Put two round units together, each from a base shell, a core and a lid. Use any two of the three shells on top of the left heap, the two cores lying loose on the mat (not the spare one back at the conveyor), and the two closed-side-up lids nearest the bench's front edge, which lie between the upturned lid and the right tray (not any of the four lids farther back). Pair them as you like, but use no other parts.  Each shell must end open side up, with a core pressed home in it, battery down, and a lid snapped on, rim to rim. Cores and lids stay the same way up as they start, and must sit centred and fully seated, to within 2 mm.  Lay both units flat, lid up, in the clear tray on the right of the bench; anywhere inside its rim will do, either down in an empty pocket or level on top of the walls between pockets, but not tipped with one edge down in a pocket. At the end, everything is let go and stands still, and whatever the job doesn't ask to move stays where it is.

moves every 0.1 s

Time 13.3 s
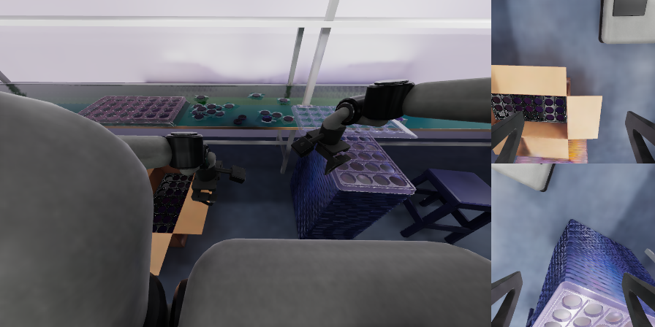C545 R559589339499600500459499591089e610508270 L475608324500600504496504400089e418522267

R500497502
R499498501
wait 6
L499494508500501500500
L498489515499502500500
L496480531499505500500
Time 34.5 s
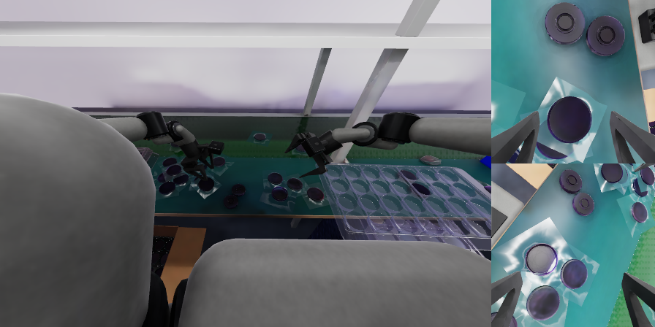C545 R539591334434575503457459581089e615520262 L468611340533593485476493403063e418527270

L495507499512512520500
L496507500513512520506
L497507500513513520505
L498507500512513520506
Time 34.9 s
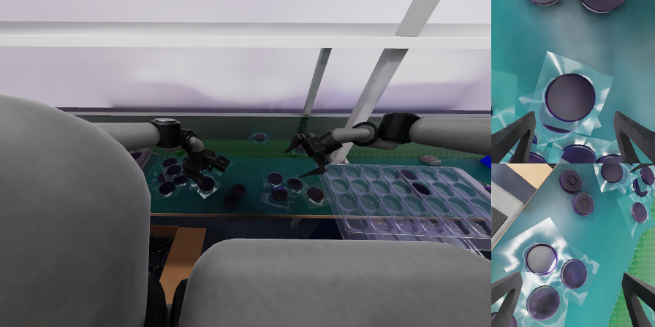C545 R539591334434575503457459581089e615520262 L464616339501600500461500408070e419525270

L500506501512513520505
L500509502510511516505
L500512502508508511500
L499513502504504506500
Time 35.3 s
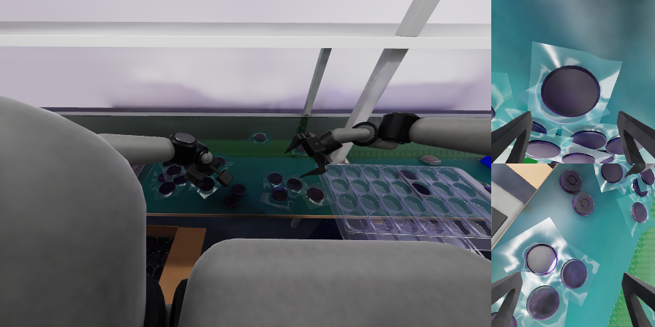C545 R539591334434575503457459581089e615520262 L462621340482597514449503414075e421526271

L501514501
L501509502
L498505500
hold
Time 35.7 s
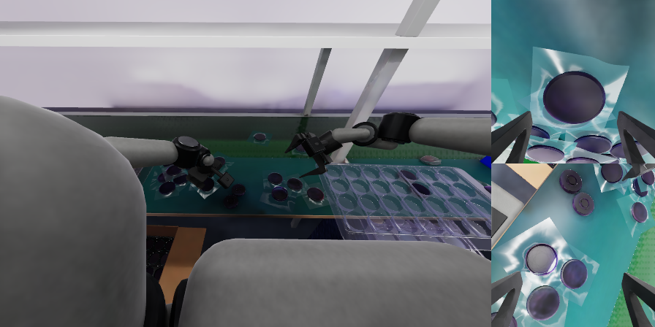C545 R539591334434575503457459581089e615520262 L462622341481597515448503415075e421527273

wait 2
L500508500
L500514501501501500500
L500516500
L499515499
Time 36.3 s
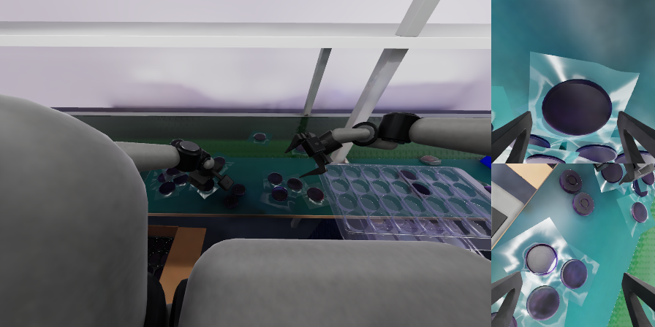C545 R539591334434575503457459581089e615520262 L462627342481597517447505415075e422529274

L499511499
L500507499
L501504499
L500504499
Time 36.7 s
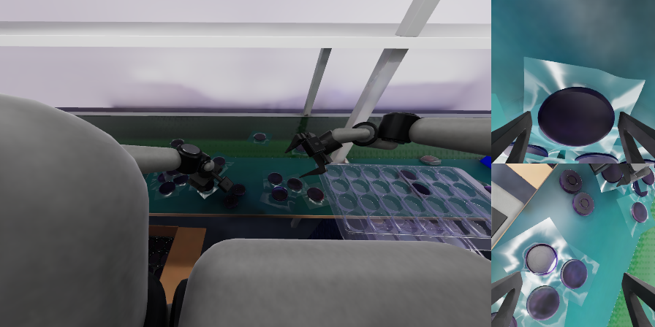C545 R539591334434575503457459581089e615520262 L462629342481597517447504415075e422531274

L500503499
hold
hold
hold
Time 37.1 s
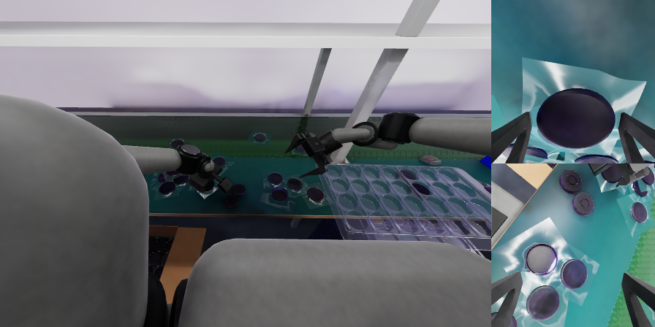C545 R539591334434575503457459581089e615520262 L461630342481597517448504415075e422531275

L501500499500501499477
L500500499500501500477
L499500499499500500489
L499499499499500500493
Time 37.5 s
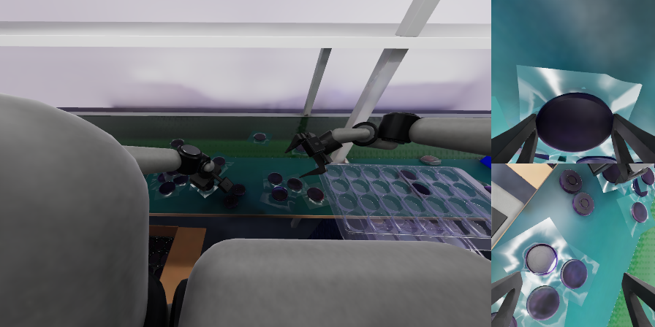C545 R539591334434575503457459581089e615520262 L462630342482597517447505415060e422531275

L500499499500500500493
L501499500500500500493
L500491499
L500482499
L501470500
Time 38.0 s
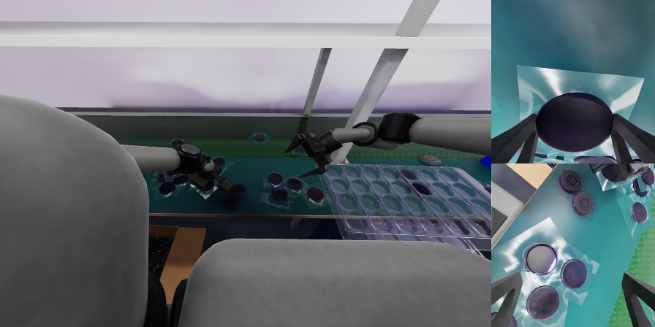C545 R539591334434575503457459581089e615520262 L462628341482597516447504415060e422530274

L499461503
L499466504
L499472505
L500483503
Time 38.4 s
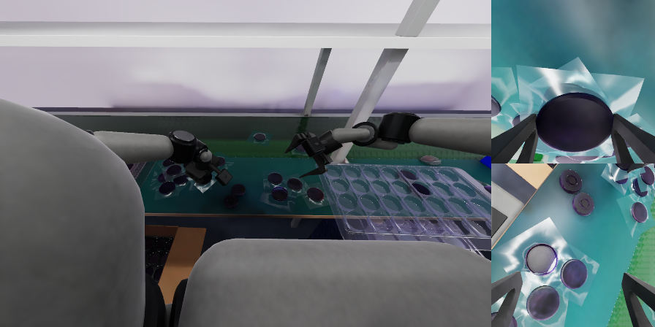C545 R539591334434575503457459581089e615520262 L461618341481597516447503415060e421524271

L501490502
L501494502
L501494502
L501495503
L501495503
L501495502
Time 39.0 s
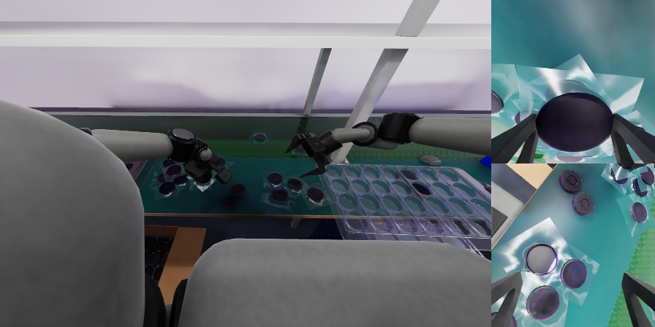C545 R539591334434575503458459581089e615520262 L461617341481597516447504415060e421523270

L501496502
L500498501
hold
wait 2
R493501499501498508500 L507496498497497495490
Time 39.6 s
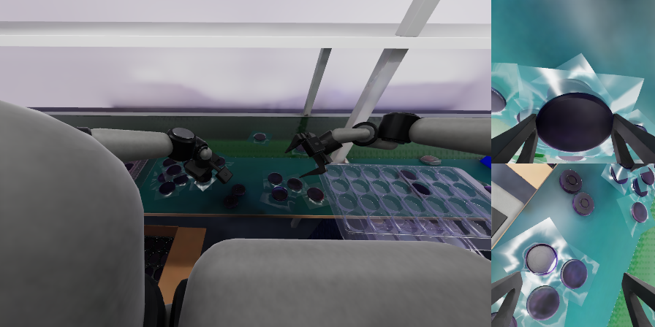C545 R539591334432573503458458580089e615522263 L462616341483597515447504415060e421523270

R486503498501497516500 L514493496494493490490
R481507496500495522500 L517492495491489484490
R478505495501494525500 L517494492488487481490
R477504496501494526500 L516496491487486480490
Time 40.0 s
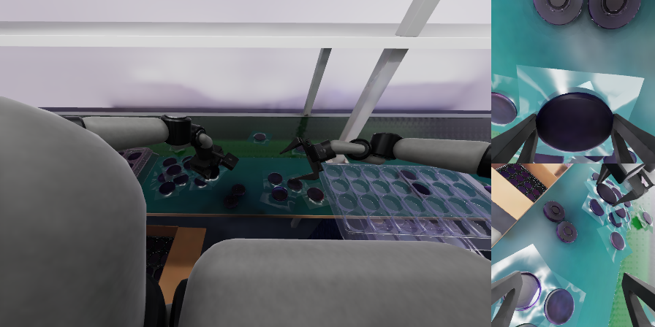C545 R532593333413549500468445577089e614533267 L471610340505600502462504408060e420523270

R477505495501494525500 L513498491487486481490
R476503496502494526494 L514497491487486481490
R476501495502493526494 L515497492487486480490
R476501494501493525495 L516496493487486480490
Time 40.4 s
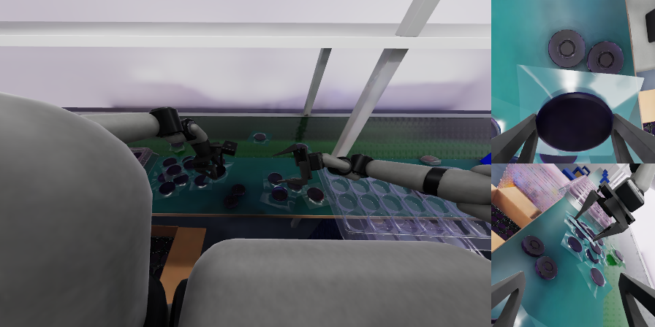C545 R524594332401515493484434573083e610551273 L479607337535593487480494402060e418526270

R475500494501494524500 L515497493487486481490
R476498494501496514500 L516497493488486480490
R477498495500498505500 L516496494488486480490
R488496497 L514496494487485481490
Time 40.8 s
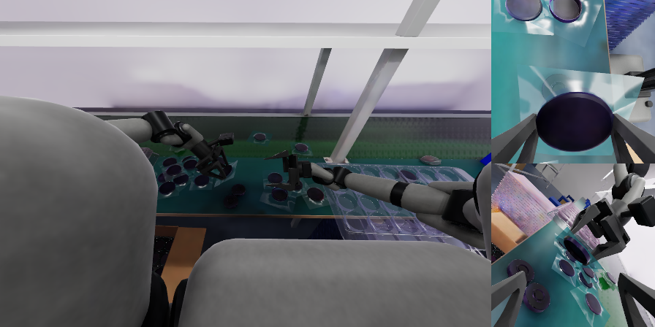C545 R516596330401498489493432573082e605563276 L487603335563575481496479402060e417529269

R495495500 L514496495487485481490
R498497500 L515496495488486480490
R499497500 L515496495488486480490
R499497500 L515496494487485481490
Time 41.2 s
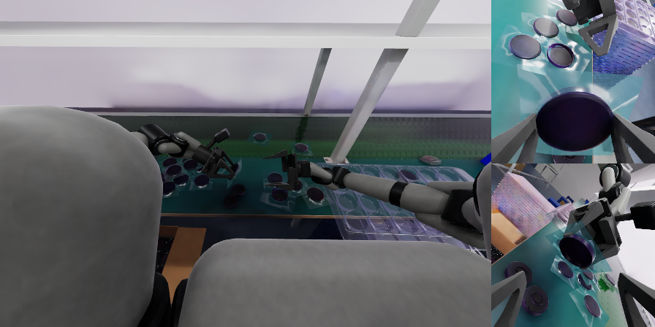C545 R516595330401498489493432573082e604563276 L494599333586549485506461408060e416533267

R499497500 L514496495487485481490
R499497500 L515496494487486480490
R499497500 L517496492487487480490
R499497500 L518497491487487480490
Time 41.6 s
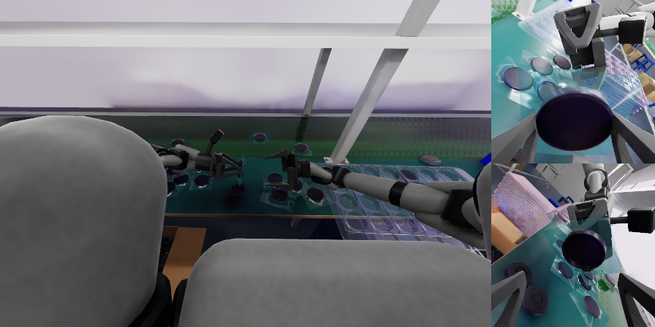C545 R515595330401498489493432573082e604563276 L500594333598521498510444417060e414537265

L517498490486486480490
L517499490488489484490
L516499491490492488490
L510500494495496494490
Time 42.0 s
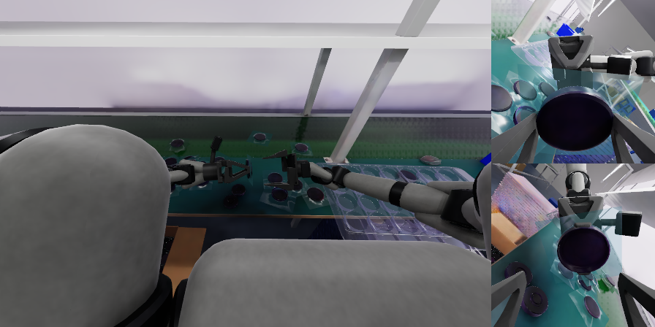C545 R515595330401498489493432573082e604563276 L506591331599500510508432427060e414541263

L504503495497499499490
L501504497
L501504496
L502503496
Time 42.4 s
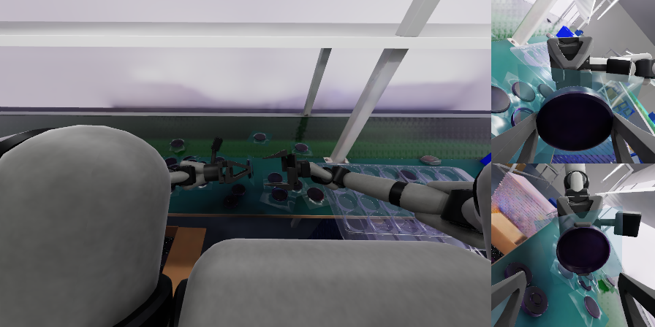C545 R515595330401498489493432573082e604563276 L506591331599500511508432427060e414541263

L502503496
L501502497
L500502498
L500501498
hold
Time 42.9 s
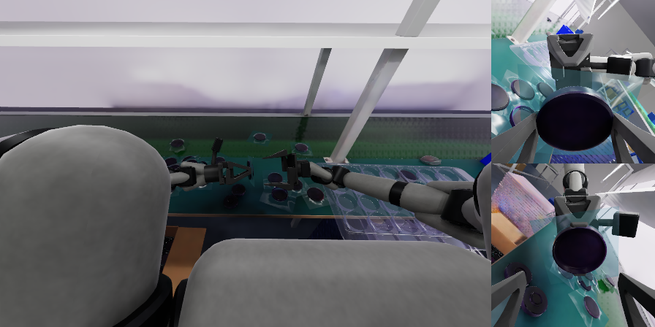C545 R515595330401498489493432573082e604563276 L507592330599500511508431428060e414541263

hold
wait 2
R492498500501500499500
R483496499
R477494498501499500495
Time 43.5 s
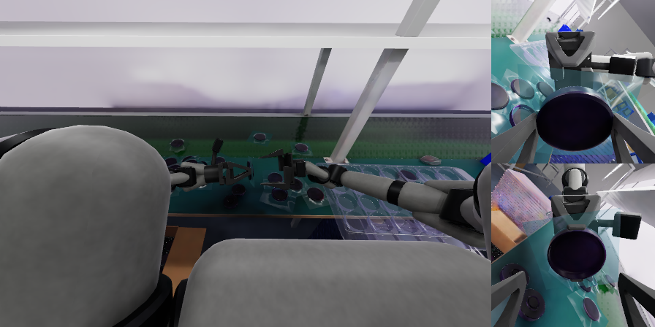C545 R511594330401500489492431572080e604563277 L507592330599500511508431428060e414541263

R475495497501499500495
R481497497
R487498497
R493501498
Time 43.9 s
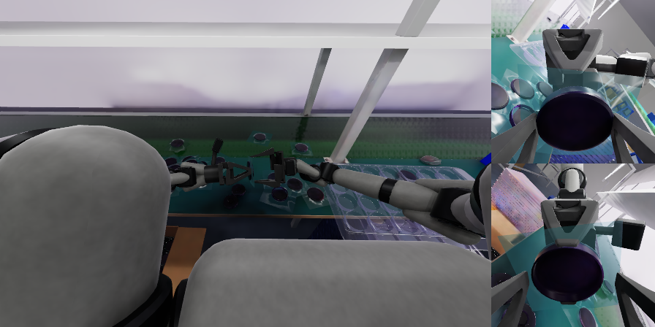C545 R505593331401500489492430571077e602564278 L507592330599500511508431428060e414541263

R495501497
R497500497
R498501497
R499501497500499500475
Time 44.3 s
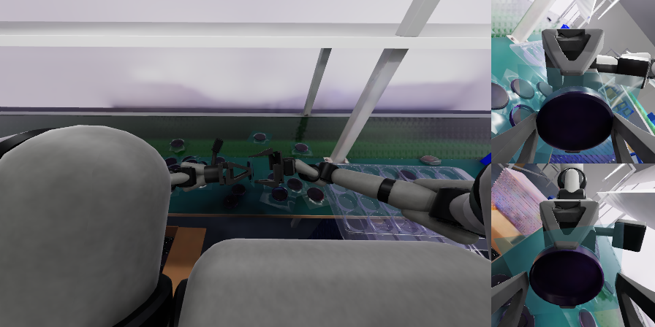C545 R504593330401500489492430571070e602565278 L507592330599500511508431428060e414541263

R499501497500499500475
R499500499499500501488
R499500499499500501493
R499499499500500501493
R499498499500500500493
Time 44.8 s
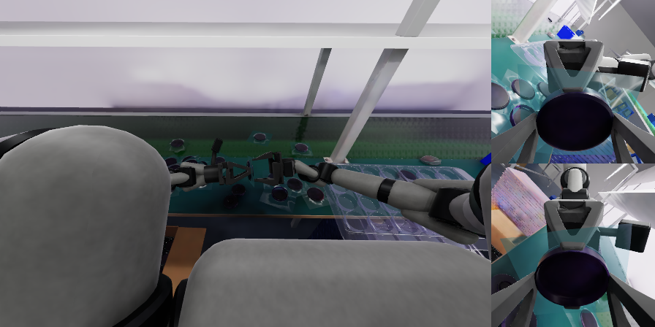C545 R503593330401501488491430571060e602565278 L506592331599500511508430429060e414541263

L501499500500500499514
L500499501500500499511
L499500501500500500508
hold
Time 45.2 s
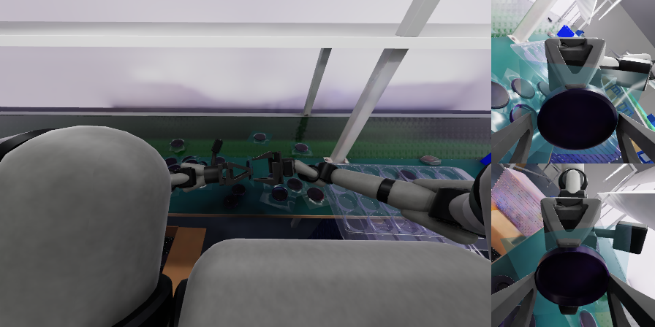C545 R503593330401500488492429570060e602564278 L506593330599500512508430429070e414541263

L500498501
L500498501
R509505502500500495490 L489498499502501501500
R516509505501500490490 L479499498503502501500
R517514512502501480490 L475502499509509506500
R514517519503502473490 L476502501516515510500
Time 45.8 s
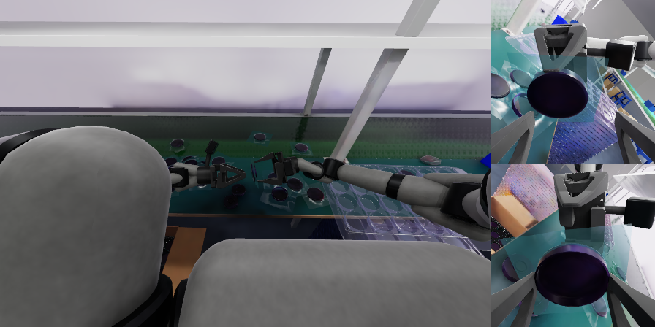C545 R508598333402519490480433571060e604559279 L500594328600504501503436423070e413539262

R508514519505500471490 L480501503519518511500
R503514520505499471490 L484499503519519511500
R501514519504499471490 L485500504519519510500
R498513519504500472490 L485500505520519510500
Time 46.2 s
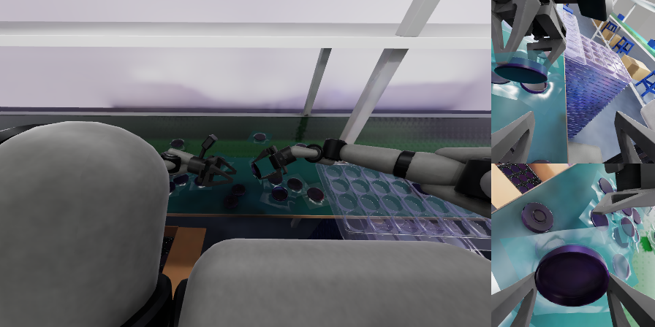C545 R510606341418557492454444569060e603548283 L492597327595522477488457410070e414539265

R496511519505499472490 L484501505520518510500
R497512519505499471490 L485501505519519510500
R497512520504499472490 L484502506519519510500
R498513520504500472490 L485502506520519510500
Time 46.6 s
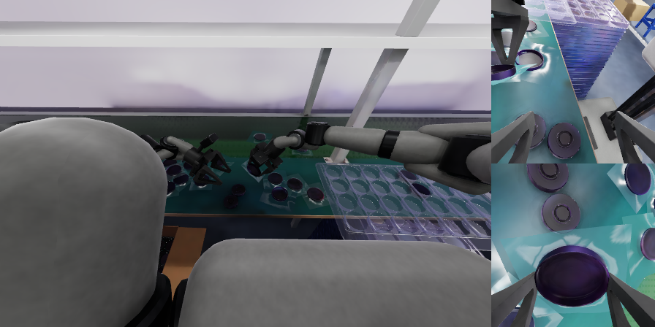C545 R509613348448585495435464567059e595542290 L485599327581544461467478408070e415539269

R499515519504500471490 L485503506519519510500
R498515516504500471490 L484502506519519511500
R497517513504500472490 L484502506519519510500
R497519510503500472490 L484502507519519510500
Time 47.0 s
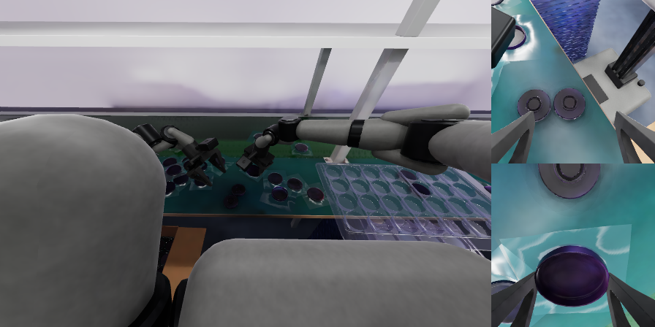C545 R510622354488599499426491567059e581539298 L478603328561566455444495417070e417539271

R497520505502499482490 L484503507519519510500
R496519502501499493490 L484502506519519510500
R501516502 L483502506519519511500e503486504
R504514502 L483502506519520511500e503484503
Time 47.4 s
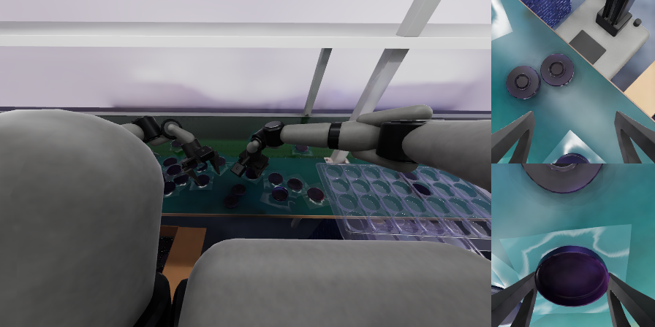C545 R509628356499600501425499566059e573541300 L471606329537585461423504436070e417537272

R502508499 L485501508519519510500
R499502500 L485502507519519510500
L486503504519520510500
L484502505519519510500
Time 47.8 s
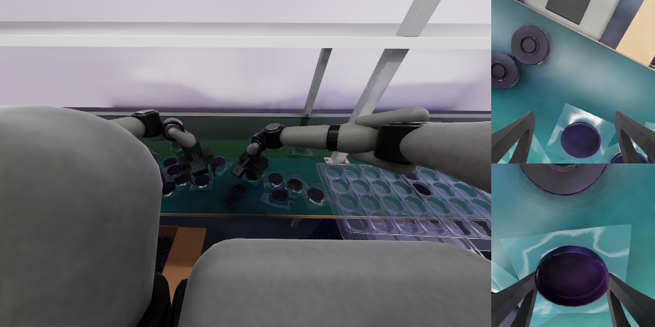C545 R509629355499600501425499566059e573542300 L464609331514597479408505462070e417534271

L482501507519519510500
L482502505518519510500
L486502502512513507500
L488503500506507503500
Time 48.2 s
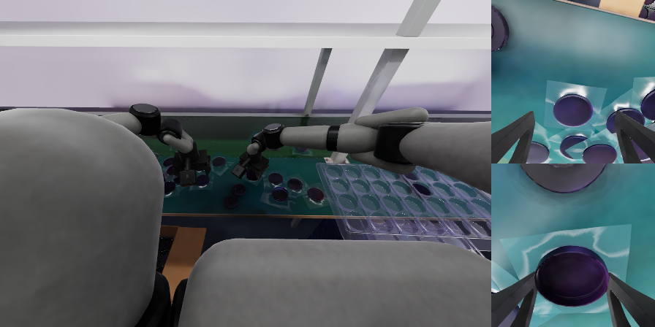C545 R509629356500600501425499566059e573542300 L457610334500600499401500484070e415532268

L493501501502503501500
L498499500
hold
hold
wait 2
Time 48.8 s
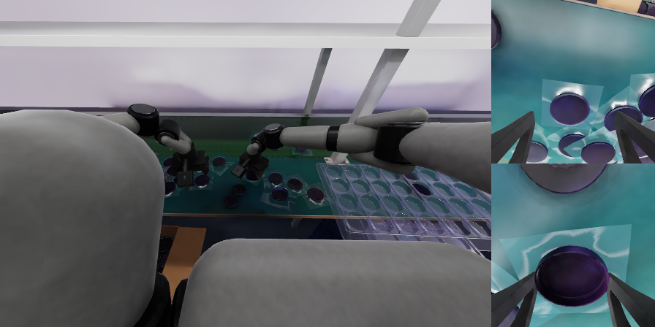C545 R509629356500600501425499566059e573542300 L456611334499600500401499485070e415532267

hold
hold
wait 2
R500500500
R500499500500500500516
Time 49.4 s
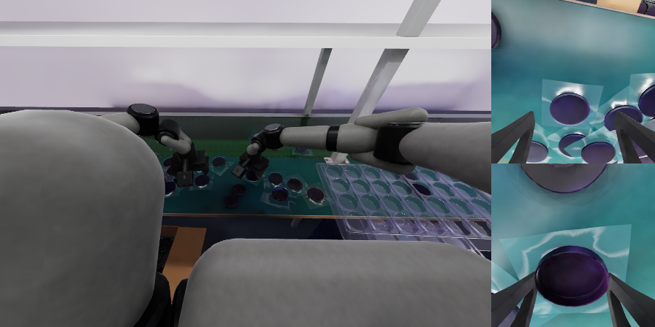C545 R509629356500600501425499566061e573542300 L456611334499600500401499486070e415532267

R500499499500500500516
R500498500500500500512
R500497500
R500488500
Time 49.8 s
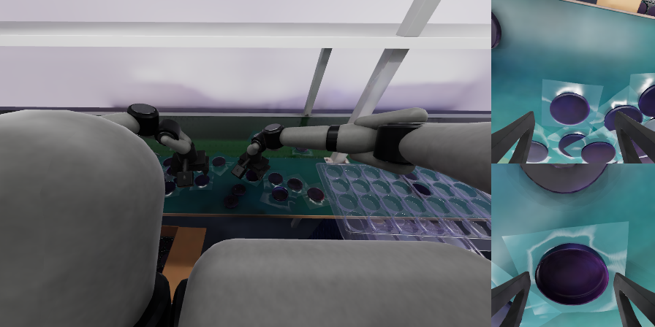C545 R509629355500600501425499566074e573542300 L456611334499600500401499486070e415532267

R501480500
R507469498 L509499501
R514460500501503499500 L517500501
R530466496501505499500 L535502502
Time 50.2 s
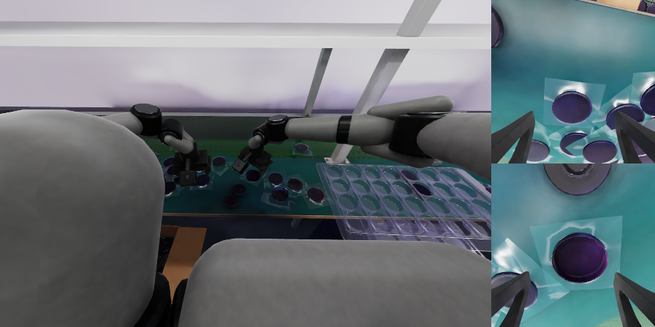C545 R511619353499600500425499566074e579536298 L459611334498600501401498485070e415533269

R542477489501506499500 L547503501
R558489483500508499500 L559504500
R567496480500509499500 L564504502
R570497480500510499500 L561506502
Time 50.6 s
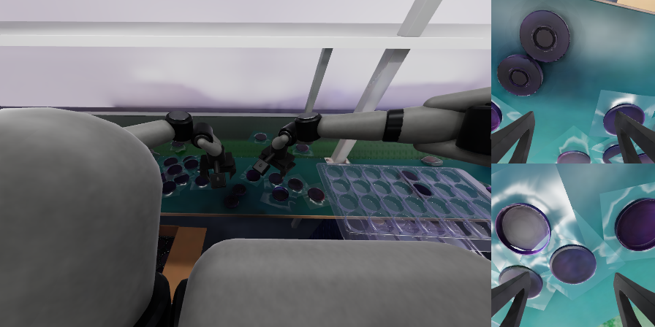C545 R532615345499600500431499573074e594527288 L481614335499600499401499484070e420541276

R568495480500510499500 L553508502
R565494479501509500500 L533516501e515510516
R564495478501508500500 L520523500e512507511
R557499480500508500500 L506522501
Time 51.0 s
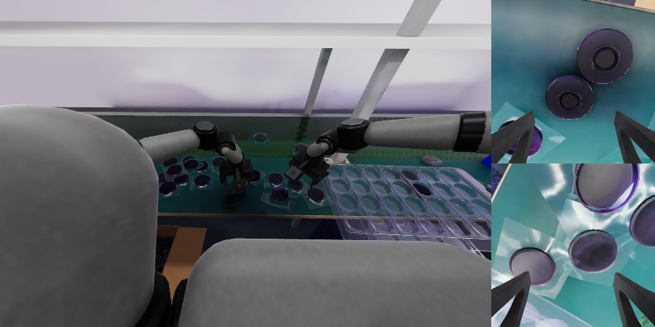C545 R558615336500600501440499580074e606520274 L493621334499600499401499487070e426547282

R549502483500507500500 L503514504
R530511489500504500500 L504507500
R517518493 L502504499
R506518498
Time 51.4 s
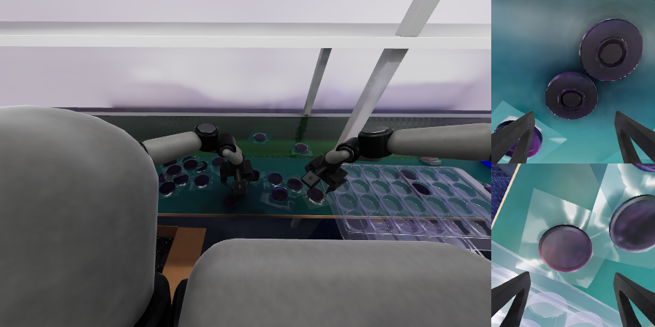C545 R569619333500600502445498583074e610519268 L493623335499600500401499486070e427548283

R503520495
R499511497
R499503499 Le501494501
Le501494501
